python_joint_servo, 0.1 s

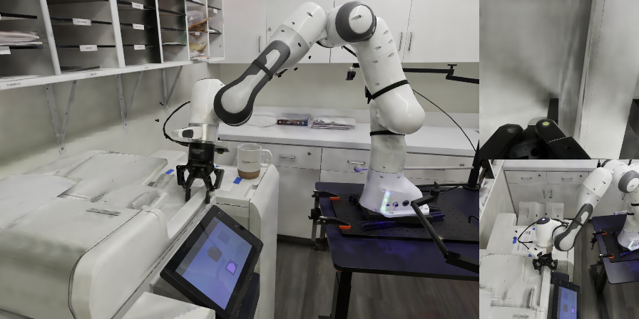R joints 3 23 17 -114 19 145 -78, 597 254 29, 6 34 -94, -98 17 0, 59. Camera 390 1055 454, 10 -93 -35, -99 -10 -1
arm.servo_j([0.047, 0.404, 0.297, -1.994, 0.332, 2.533, -1.369])
arm.gripper.move(0.059)

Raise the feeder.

arm.servo_j([0.048, 0.391, 0.293, -2.005, 0.325, 2.529, -1.364])
